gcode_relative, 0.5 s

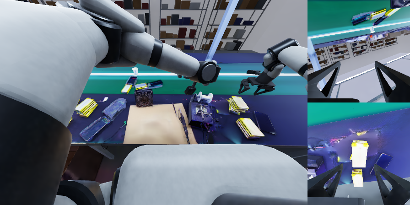R 481 -536 148, 10 -3 -99, -19 -98 1, 85. L 524 -111 271, 89 30 -35, -22 94 24, 89. Base. Camera 65 61 494, 70 -1 -72, -1 -100 0

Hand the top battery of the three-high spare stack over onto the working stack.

T1 G91 G1 X0.0 Y0.0 Z0.0 A0.0 B0.0 C0.0 S84.4
M100 (base) 20.8 6.7 0.0
